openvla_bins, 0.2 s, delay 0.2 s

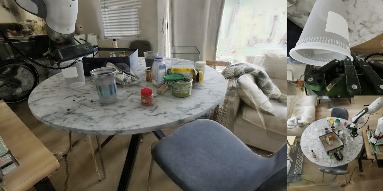R -392 -151 655, -48 45 75, -62 43 -65, 6. Camera 268, -5 -89 -45

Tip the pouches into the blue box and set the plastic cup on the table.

128 128 128 128 128 128 0
